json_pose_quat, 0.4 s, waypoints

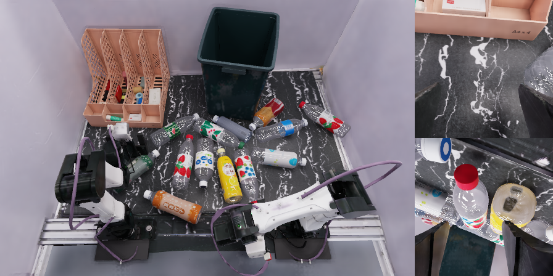R 56 -126 96, 36 -22 -90, -18 94 -30, 59. L 344 321 47, 94 -5 -32, -1 -99 10, 89. Camera -179 4 954, 51 1 -86, 0 -100 -2
{"right": {"position": [0.056, -0.126, 0.096], "rotation": [0.171, -0.119, 0.969, -0.136], "gripper": 0.059}, "left": {"position": [0.344, 0.321, 0.047], "rotation": [0.046, 0.813, 0.025, 0.580], "gripper": 0.089}}

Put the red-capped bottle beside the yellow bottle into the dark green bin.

{"right": {"position": [0.059, -0.136, 0.098], "rotation": [0.173, -0.118, 0.965, -0.157], "gripper": 0.058}}
